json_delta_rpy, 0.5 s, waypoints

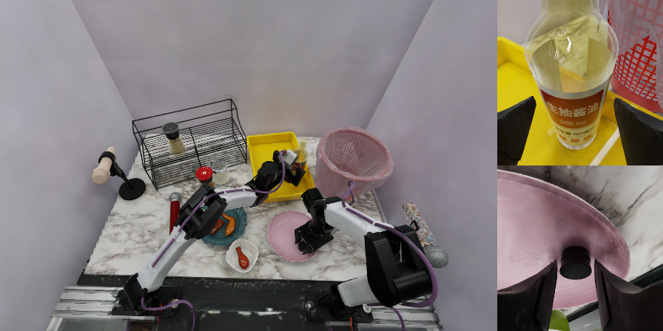R 190 -216 23, -2 -1 -100, -86 -51 2, 42. L 500 -208 107, 70 -72 0, -72 -70 0, 87. Camera -104 -24 846, 63 1 -78, 2 -100 0

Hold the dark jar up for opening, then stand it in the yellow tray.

{"right": {"position": {"x": 1.4, "y": 0.4, "z": 32.8}, "rotation": {"roll": 0.0, "pitch": -0.5, "yaw": 0.0}, "grip": 0.47}, "left": {"position": {"x": -26.1, "y": 29.8, "z": 1.9}, "rotation": {"roll": 1.3, "pitch": 1.5, "yaw": 1.1}, "grip": 1.00}}
